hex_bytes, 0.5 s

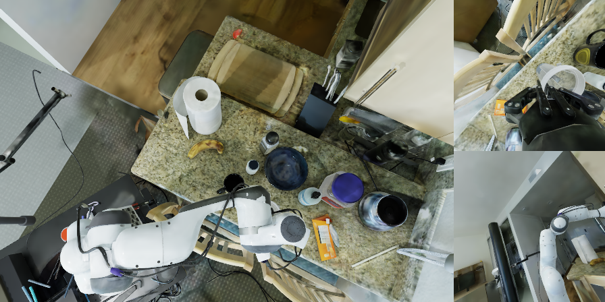R 170 1126 -31, -2 100 -1, -32 1 95, 12. Camera 1274, 0 98 22, 100 -1 0

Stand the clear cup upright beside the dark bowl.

8048038817EE80A804F58
